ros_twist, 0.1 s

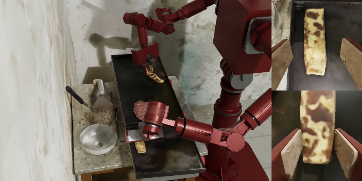R 394 -185 125, -14 22 -97, 87 50 -1, 35. L 516 309 148, 0 -64 -77, -100 0 0, 53. Camera 685 1262 1143, -12 -78 -61, -99 15 0

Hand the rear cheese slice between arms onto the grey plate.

right_twist: {linear: {x: -0.003, y: 0.000, z: -0.012}, angular: {x: 0.00, y: 0.00, z: 0.00}}
right_gripper: {position: 0.030}
left_twist: {linear: {x: 0.000, y: 0.000, z: 0.000}, angular: {x: 0.00, y: 0.00, z: 0.00}}
left_gripper: {position: 0.053}
